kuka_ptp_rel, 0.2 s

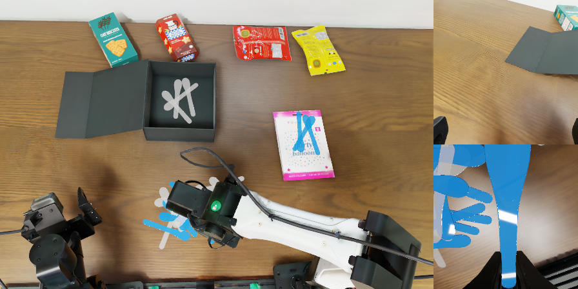R joints 61 91 60 -60 0 94, 126 -25 91, -1 -2 -100, -53 -85 2, 11. L joints 11 1 7 -29 -3 -7, 211 304 135, 89 25 -39, 30 -95 8, 90. Camera 31 45 924, 33 -10 -94, -11 -99 7

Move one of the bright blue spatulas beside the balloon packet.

R: PTP_REL {A1 -0.57, A2 -0.30, A3 -0.63, A4 0.18, A5 -0.04, A6 -1.04}
R: GRIP(0.0)
